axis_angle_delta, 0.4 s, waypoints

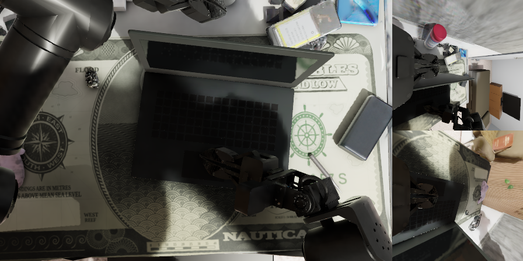R 305 -27 52, 27 71 -65, 95 -11 29, 0. L 553 -49 231, -7 -72 -70, -100 7 2, 0. Camera 302 1 848, 7 -1 -100, 0 -100 1

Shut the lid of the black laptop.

right position: 0.0 0.0 0.0; rotation: -0.78 0.51 0.37 0.1; gripper: 0.0
left position: -0.2 -1.0 0.0; rotation: 0.01 -0.78 0.62 0.2
